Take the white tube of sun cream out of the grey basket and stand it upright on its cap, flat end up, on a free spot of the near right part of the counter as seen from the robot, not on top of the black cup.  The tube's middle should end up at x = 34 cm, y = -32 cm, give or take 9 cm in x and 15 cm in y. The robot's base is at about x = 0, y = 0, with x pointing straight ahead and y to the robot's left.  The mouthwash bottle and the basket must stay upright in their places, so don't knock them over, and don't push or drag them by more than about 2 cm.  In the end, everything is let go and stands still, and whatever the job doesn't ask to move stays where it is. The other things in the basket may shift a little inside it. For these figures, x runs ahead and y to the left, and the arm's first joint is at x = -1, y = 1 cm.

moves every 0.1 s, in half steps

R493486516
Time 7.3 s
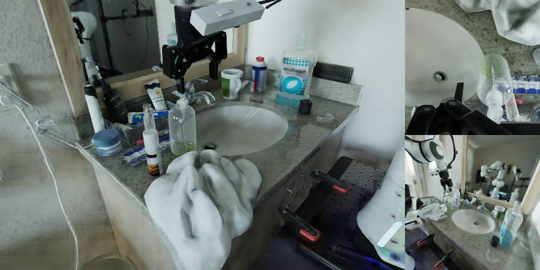C531 R496550382501598519423512438088e603451328

R485472529501498504500
R469458559501498506500
R458448586500496508500
R443454615500496510500
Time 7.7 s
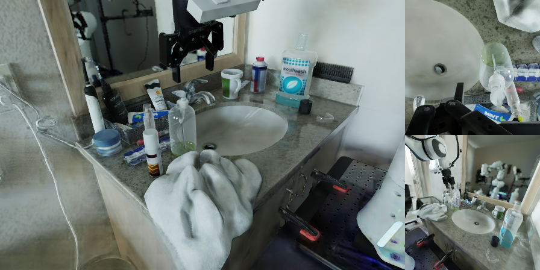C531 R493545389497598519422510438088e602451330

R435466633500494510500
R426486641500494510500
R420500644500492510500
R416512643500492510500
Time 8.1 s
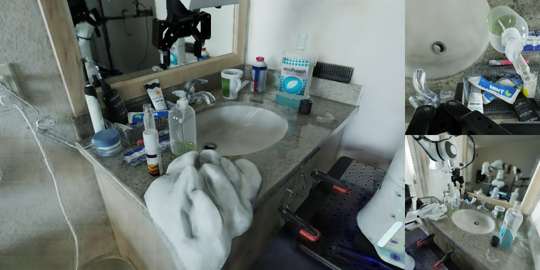C531 R485542408490598519422505437088e594451339

R416516643502492510500
R418526643502492512500
R418532643502492512500
R421546638502492512500
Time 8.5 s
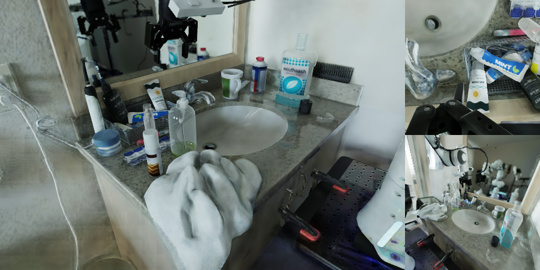C531 R475546427484597519424500435088e584454352

R425556635502494512500
R431560618502494510500
R439560604503494505500
R449550583503494504500
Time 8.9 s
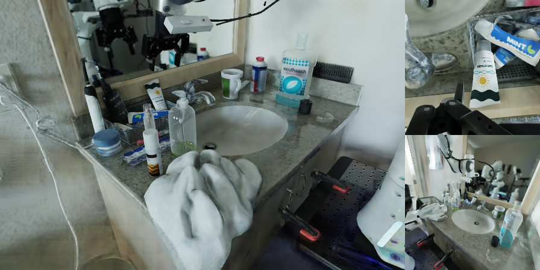C531 R467556443479596518424496435088e575460365

R457540570504496501500
R469520549
R480506534504496501500
R486494523
